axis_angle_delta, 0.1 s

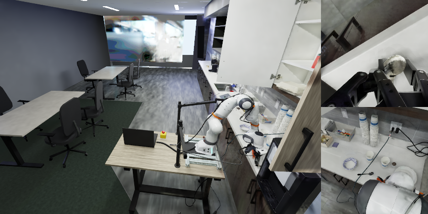R 447 -111 18, 18 -12 -98, 55 84 0, 36. Camera -340 -1300 1191, -13 88 -46, 99 15 0

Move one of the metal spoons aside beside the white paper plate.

position: 0.4 -0.4 -0.1; rotation: -0.82 -0.48 -0.31 1.5; gripper: 5.6
